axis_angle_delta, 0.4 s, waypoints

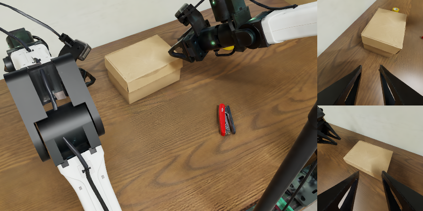R 446 -108 176, 72 43 -55, 51 -86 0, 49. L 515 141 120, 31 -69 -66, -90 -43 2, 40. Camera -93 260 694, 56 -32 -76, -50 -87 0

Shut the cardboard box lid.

done
